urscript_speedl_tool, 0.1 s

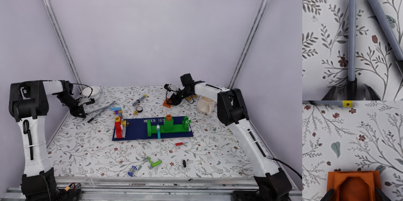R 116 628 746, -61 71 35, 49 0 87, 50. L -438 646 641, 26 96 14, 48 0 -88, 37. Camera 660, -1 64 77, 100 2 0

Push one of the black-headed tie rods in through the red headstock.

speedl(in_tool([0.000, 0.000, 0.000, 0.00, 0.00, 0.00]), a=5) # right
rq_move(235) # right
speedl(in_tool([0.001, 0.006, 0.005, 0.00, 0.00, 0.00]), a=5) # left
rq_move(164) # left
